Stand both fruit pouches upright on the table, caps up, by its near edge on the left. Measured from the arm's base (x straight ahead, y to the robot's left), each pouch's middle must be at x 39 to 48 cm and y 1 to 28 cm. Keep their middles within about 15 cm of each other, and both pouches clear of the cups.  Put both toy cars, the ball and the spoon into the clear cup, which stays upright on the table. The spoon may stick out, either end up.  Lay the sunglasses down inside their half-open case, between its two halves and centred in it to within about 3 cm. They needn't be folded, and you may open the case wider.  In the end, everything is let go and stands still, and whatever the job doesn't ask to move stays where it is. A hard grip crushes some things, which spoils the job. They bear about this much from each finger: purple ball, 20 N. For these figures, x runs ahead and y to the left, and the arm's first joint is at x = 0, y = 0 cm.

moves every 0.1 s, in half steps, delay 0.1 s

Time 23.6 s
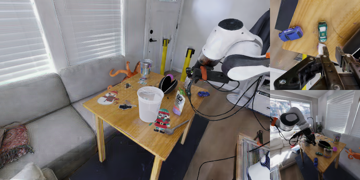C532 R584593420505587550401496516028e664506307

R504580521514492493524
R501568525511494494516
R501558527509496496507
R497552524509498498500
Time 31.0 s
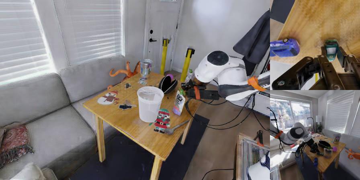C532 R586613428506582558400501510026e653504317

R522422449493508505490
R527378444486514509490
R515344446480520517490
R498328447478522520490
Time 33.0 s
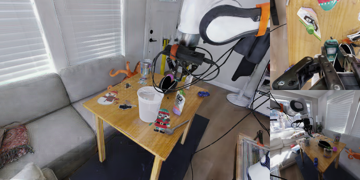C532 R551574396503598517416493554026e652503322

R410460441479516514490
R426464451481512513490
R424462450481514513490
R419460447479514514490
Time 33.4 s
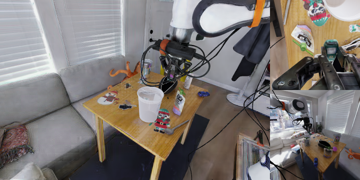C532 R541571390500599511420494560026e647503327

R410456441479516514490
R427460449481512513490
R425462448481514513490
R427462449481514513490
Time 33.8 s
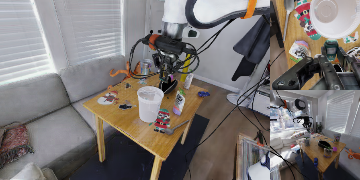C532 R531568384497600504425495566026e642504331

R429462449481514513490
R434462452482512511490
R445464459484508511490
R456478465484508511490
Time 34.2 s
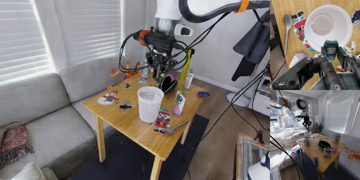C532 R523566380494600498430497571026e639505335

R465488469486508509490
R473494472486508509490
R474494475488506510490
R472494474489506512490
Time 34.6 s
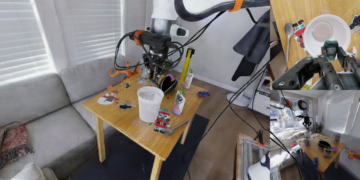C532 R521567378493600494432500574026e637505337

R472494476491506513490
R472494476491508513490
R476494479493506513490
R480490480494504511490
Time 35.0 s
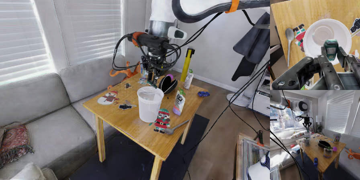C532 R519569377492599491434501575026e636506338

R483488482496504511490
R485486483496502509490
R487484483496502509490
R487484483498502510490
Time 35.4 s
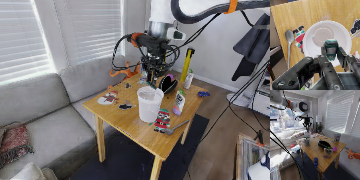C532 R518569377491599490435502576026e636506339

R491486486498502510490
R498488491499502506490
R505492495
R508498500
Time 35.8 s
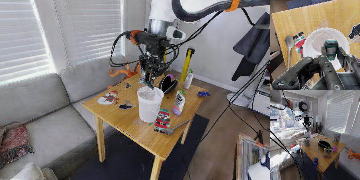C532 R516567375487598488435500576026e636506338

R506502501
R504504501
hold
hold
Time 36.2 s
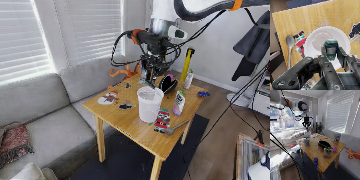C532 R517567375487599489436500577026e637505337

hold
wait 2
R498518502
R500538502
R500566502
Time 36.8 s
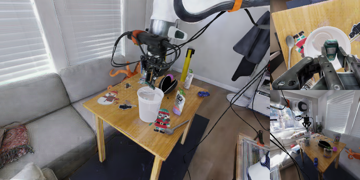C532 R517569375487598489436500577026e637505337

R502586502
R502578500
R502572500
R500562500
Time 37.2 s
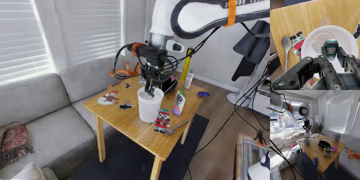C532 R517580375487599489437500578026e637505337

R498556500
R496550499
R494538499
R494532501
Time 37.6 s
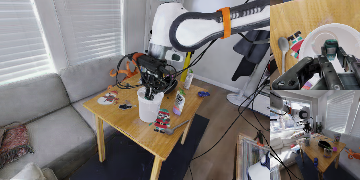C532 R518588375487599490437500578026e637505337

R494526501
R494524501
R494524501
R492524498
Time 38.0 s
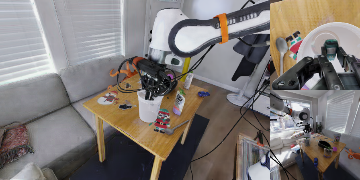C532 R518591375487599490437500578026e636505338

R492524498
R492520498
R492514500
R492508500
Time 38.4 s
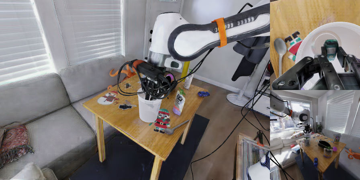C532 R518594375487599489437500578026e636506338

R492504500
R492504500
R492504500
R494504501
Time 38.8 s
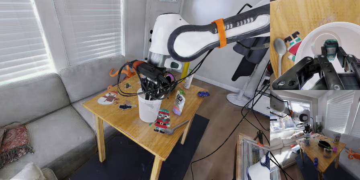C532 R518594375487599489436500577026e636506338

R494502501
R494500501
R496496501
R496496501
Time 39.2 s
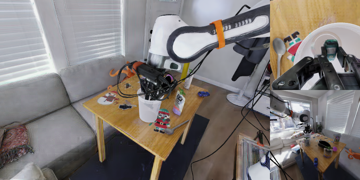C532 R517595375487598489435500576026e636506339

R498496502
hold
hold
hold
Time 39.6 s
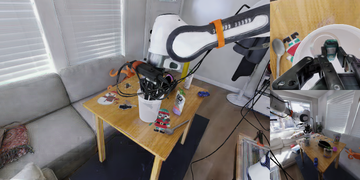C532 R517595375486598489435500576026e635506339

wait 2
R502498500500500498514
R502498500500500498509
R502500500500500498509
hold
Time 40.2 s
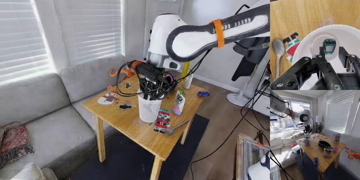C532 R517594375486598489435500576034e635506339

hold
hold
hold
hold
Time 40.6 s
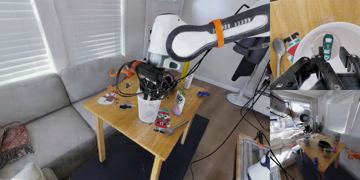C532 R517595375487598488435500576034e635506339

hold
hold
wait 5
R500472498
R500444498
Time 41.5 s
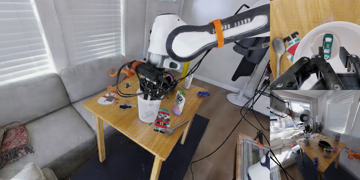C532 R517594375487599489435500576034e635506339

R500400500
R502368500
R528370512502504500500
R553384523502508500500
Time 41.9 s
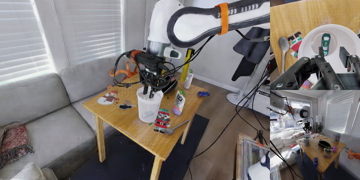C532 R517579376488599489435501576034e637505338

R575436533502512498524
R587478536502512498524
R593510535500514498521
R575522521498508500513
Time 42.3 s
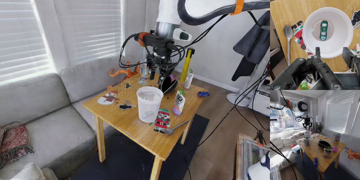C532 R527570383489599492441500580054e641504334

R578526518498508500500
R582526516498508502500
R591526522500508502500
R575520515499506504500
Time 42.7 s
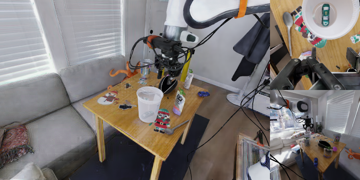C532 R537574388493599493445502584058e645503331

R577520515499506506500
R578522516499508506500
R587524523501508506500
R568520516500506508500
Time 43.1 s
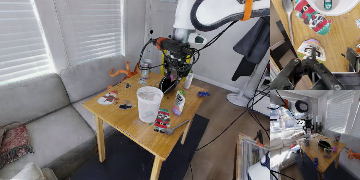C532 R548576392495600494450503586058e650503327

R568522518500506508500
R571524520500508508500
R580528526503510507500
R564524519502506509500
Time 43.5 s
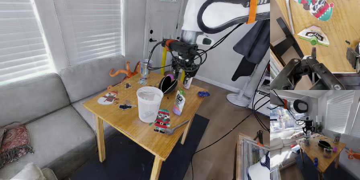C532 R559578397496600494455504589058e653503324

R565524521503506507500
R571526522503506507500
R582528530505508505500
R566524525505506505500
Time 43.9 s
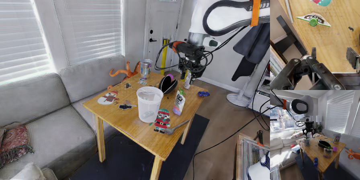C532 R569581401496600493460504591058e656503321

R570524526507506505500
R574526529507506504500
R585528535508508502500
R570524526507504504500
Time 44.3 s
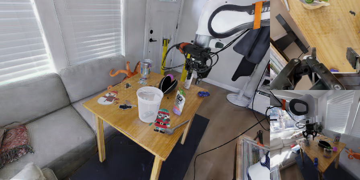C532 R579584406496600494465504594058e658503319

R572524529507504504500
R576526529508506502500
R585528535508508502500
R568524526508504502500
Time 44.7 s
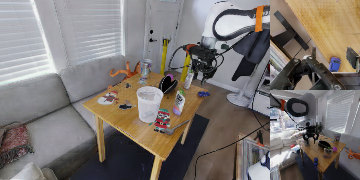C532 R589586411498600495470504595058e659504317

R570524526508504502500
R574526529508506502500
R583528535508506502500
R568524526507504504500
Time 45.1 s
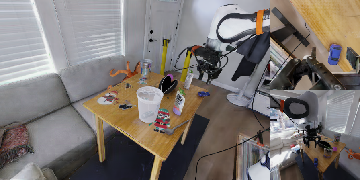C532 R599589416499600496475504597058e660504316

R570524526507504504500
R574526529508506502500
R583528533508506500500
R565524523506504501500
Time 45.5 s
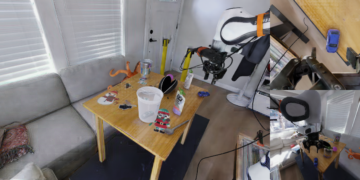C532 R610592421500600497481503598058e661504316

R561526522506504501500
R555526521508502502500
R553526523508502502500
R543524519506500501500
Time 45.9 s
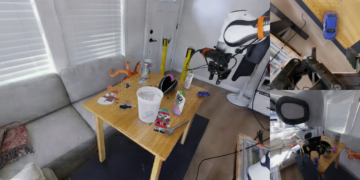C532 R619594425501600498485502599058e661504316

R532526512504500511500
R524528511502500519500
R515528507501498535500
R505524503499498549500
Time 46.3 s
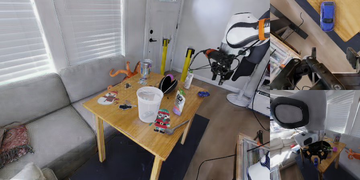C532 R623596427497600498487502599058e662504317

R498522500497498556500
R494518499498498561500
R490516498498498561500
R486516497500498561500
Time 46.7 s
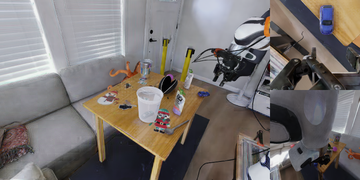C532 R625598427470595493486503599058e665504318

R484518499500500559500
R484518499499500559500
R484518499499500559500
R484516497497500558500
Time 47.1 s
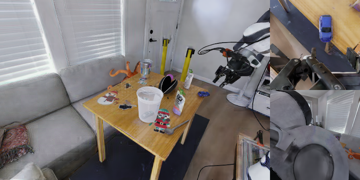C532 R624600428445583491486502599058e668504321

R486512497500500543500
R488508500501500527500
R486502499503500515500
R484496499504500511500
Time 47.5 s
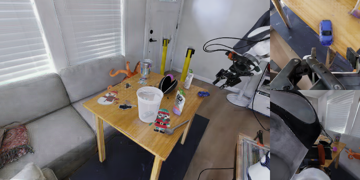C532 R624603427434574489486502599058e669504325

R486492499504500511500
R490492500504502511500
R494496499503502507500
R496500497
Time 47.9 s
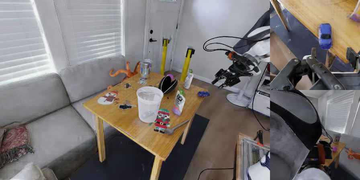C532 R623602428431572490486501599058e669504325

R497502495
R497500495
hold
hold
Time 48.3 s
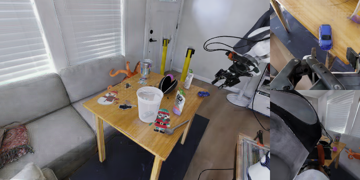C532 R623602427430571489486501599058e669504325

hold
hold
hold
hold
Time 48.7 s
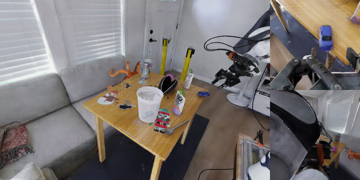C532 R622601427430571490485500599058e669504325

R502504502
R502504502
R502504502
hold
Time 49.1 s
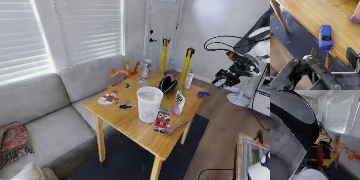C532 R623602427430571490486500599058e669504324

hold
hold
R488514498
R474526495
R460538494
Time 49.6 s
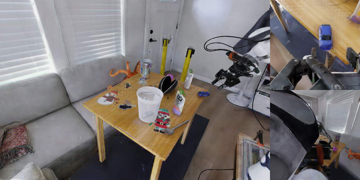C532 R622603427430571491486500599058e669504325

R454542493500498500500
R460540496
R468536498
R479526502
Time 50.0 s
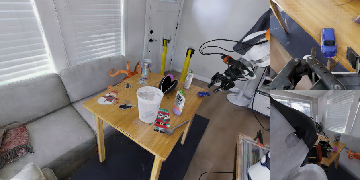C532 R616608425431571490486500599058e668504326

R483522503
R485518503
R485518503
R483518503
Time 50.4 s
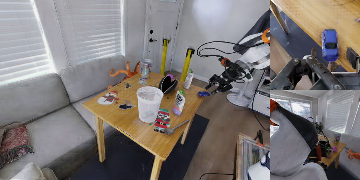C532 R613610425431571490486500599058e667504327

R483520503
R483520503
R487516504
R491512504
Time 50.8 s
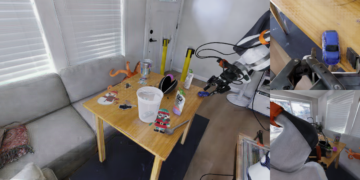C532 R611612425431571490486501599058e667503328

R495508505502496502460
R497506505502496502460
R497506505502498502460
R499502504500498500460
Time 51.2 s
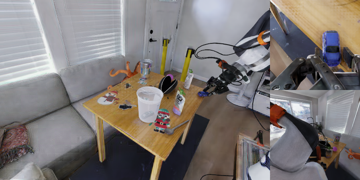C532 R611613425430571490485500599037e666503329

R501500504500498500463
R501498504500498500467
R501498504500500500467
R502498502500500500467
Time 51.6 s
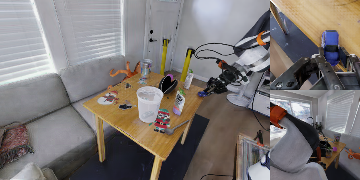C532 R611613425430571490485499599033e666503330

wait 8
R500472498498500498490
R500444498
R500400498502496490490
R505366495503494482490
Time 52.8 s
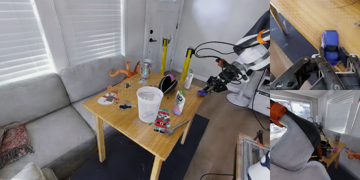C532 R610609426431571490484499599033e667504328

R506342491505494476490
R505334487505494474490
R489344475508494471490
R470360466508494469490
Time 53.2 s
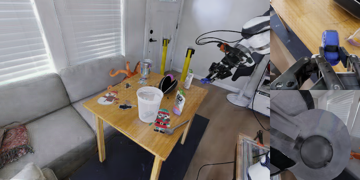C532 R609585426439578489478497598033e669504319

R451402458506496469490
R440438453504496470490
R434464452503496474490
R456484467502498480490
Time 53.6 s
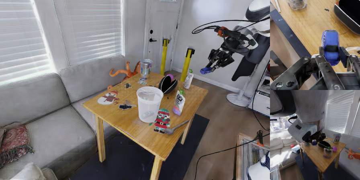C532 R599571420449586490474496596033e669505313

R456492467502500482490
R450496464503500482490
R437494459504500480490
R449494468505500485490
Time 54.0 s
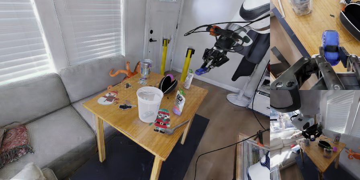C532 R589571414456589489471498596033e668505312

R447494471507500485490
R442494472507502483490
R432494470510502482490
R445496479509502485490
